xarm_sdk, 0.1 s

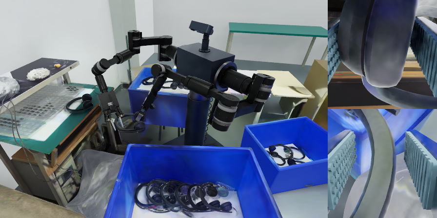R 582 -30 66, 2 68 -73, 100 4 6, 37. L 429 -66 54, 39 -29 -88, 67 74 6, 47. Camera 852 823 775, -47 -68 -56, -83 56 0
right.set_servo_cartesian([582.4, -30.3, 65.7, 175.0, -42.6, 95.7])
right.set_gripper_position(369)
left.set_servo_cartesian([429.0, -66.2, 53.7, 176.3, 28.6, 136.0])
left.set_gripper_position(471)

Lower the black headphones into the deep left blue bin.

right.set_servo_cartesian([582.3, -30.3, 64.9, 174.1, -42.5, 96.8])
right.set_gripper_position(446)
left.set_servo_cartesian([429.0, -66.2, 53.7, 176.4, 28.6, 136.0])
left.set_gripper_position(278)
